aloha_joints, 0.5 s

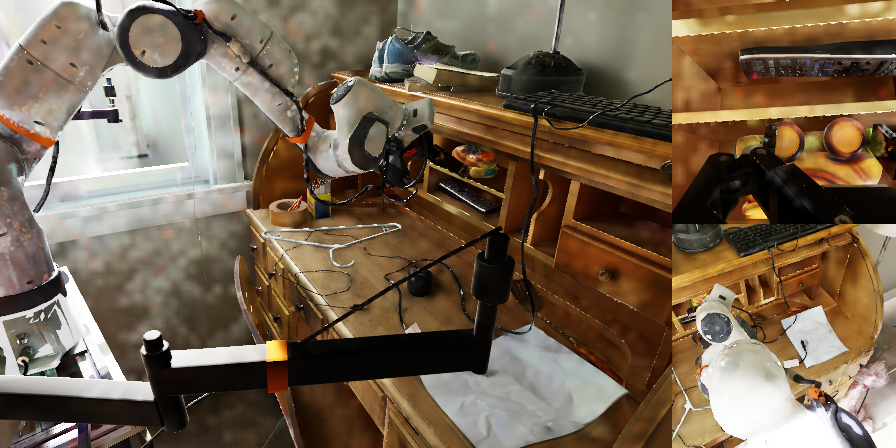R joints -15 42 -5 -90 -23 190 26, 849 -239 437, 79 -24 -56, 32 95 3, 71. Camera 11 -854 751, 57 71 -41, 78 -62 0
[-0.267, 0.738, -0.083, -1.575, -0.405, 3.319, 0.460, 0.81]

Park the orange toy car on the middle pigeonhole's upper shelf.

[-0.319, 0.840, -0.012, -1.413, -0.413, 3.262, 0.435, 0.35]
